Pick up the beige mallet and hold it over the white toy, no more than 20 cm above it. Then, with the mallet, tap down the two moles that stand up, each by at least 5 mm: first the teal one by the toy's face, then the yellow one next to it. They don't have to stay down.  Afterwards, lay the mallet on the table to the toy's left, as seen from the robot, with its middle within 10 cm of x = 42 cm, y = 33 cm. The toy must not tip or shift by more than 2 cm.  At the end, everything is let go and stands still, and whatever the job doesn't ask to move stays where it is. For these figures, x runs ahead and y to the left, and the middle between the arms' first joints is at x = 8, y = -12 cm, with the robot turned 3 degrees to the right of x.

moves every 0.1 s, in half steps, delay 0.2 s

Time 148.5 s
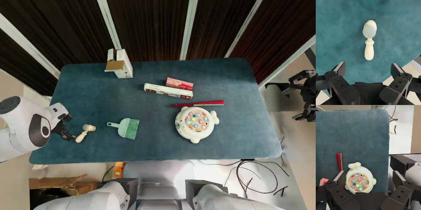C564 R609610296501600500499500400085e564547185 L382676292496600499574502432085e428543210

hold
hold
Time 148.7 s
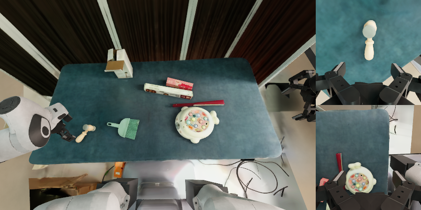C564 R609610296501600500499500400085e564547185 L382676292496600499574502432085e428543210

done
